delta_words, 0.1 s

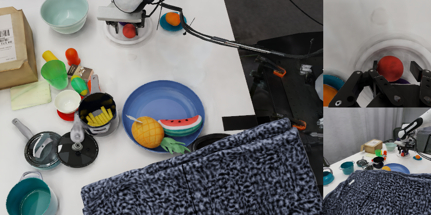R -127 916 847, 1 100 -1, -99 1 12, 67. Camera 943, 0 86 50, 100 1 0

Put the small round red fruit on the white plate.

R right 1 up 2 away 1 tipaway 0 open 1
